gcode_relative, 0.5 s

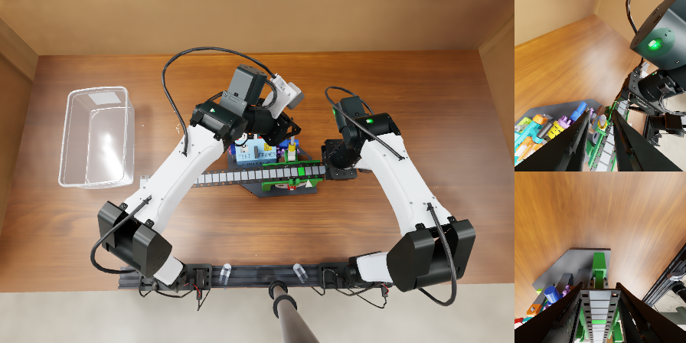R 270 -170 144, -2 16 -99, -100 -7 0, 44. L 345 -65 257, 19 -75 -64, -80 -50 33, 32. Camera 29 18 894, 30 0 -95, -1 -100 -1

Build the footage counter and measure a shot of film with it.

T1 G91 G1 X0.0 Y0.0 Z0.0 A0.0 B0.0 C0.0 S0.0
T2 G91 G1 X-0.1 Y-0.1 Z0.7 A0.0 B0.0 C0.0 S31.6
